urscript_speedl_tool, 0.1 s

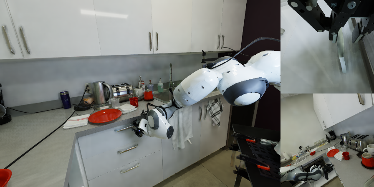R -98 447 770, -69 25 68, -11 -96 24, 34. Camera 380, -2 24 97, 100 8 0

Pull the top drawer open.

speedl(in_tool([0.003, 0.005, 0.028, 0.00, 0.00, 0.00]), a=5)
rq_move(174)
